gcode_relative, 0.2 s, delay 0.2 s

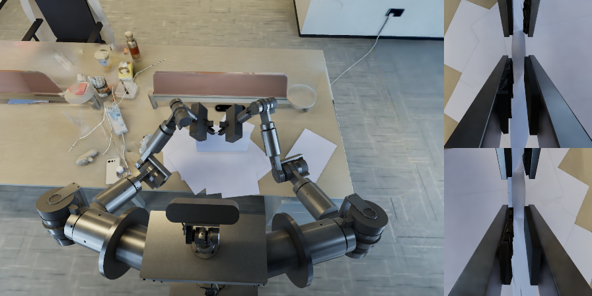R 546 -12 246, 11 50 -86, 99 2 14, 8. L 545 33 253, 13 -47 -87, -99 -3 -14, 8. Camera -166 -46 1362, 49 2 -87, 4 -100 0

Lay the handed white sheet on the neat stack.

T1 G91 G1 X0.2 Y0.2 Z11.8 A0.1 B-0.1 C0.0 S0.0
T2 G91 G1 X0.0 Y-0.6 Z11.9 A0.0 B0.0 C0.0 S0.0
